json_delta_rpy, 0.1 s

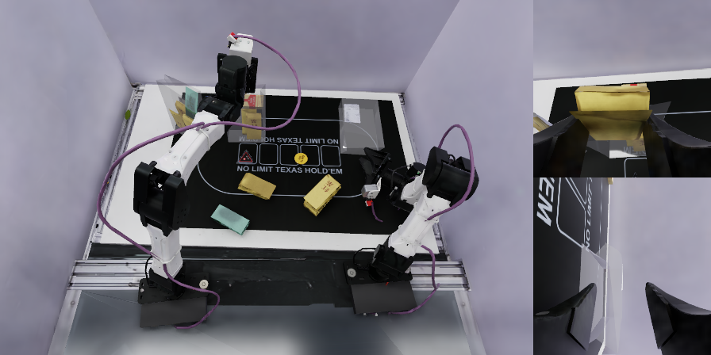R 381 -341 70, 65 76 -6, 5 4 100, 57. L 543 79 317, 97 -10 -21, -12 -99 -8, 54. Camera -147 67 933, 48 -6 -88, -8 -100 2

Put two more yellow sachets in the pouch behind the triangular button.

{"right": {"grip": 0.65}, "left": {"position": {"x": 1.1, "y": 2.2, "z": -9.9}, "rotation": {"roll": 0.2, "pitch": 0.2, "yaw": 0.0}, "grip": 0.41}}
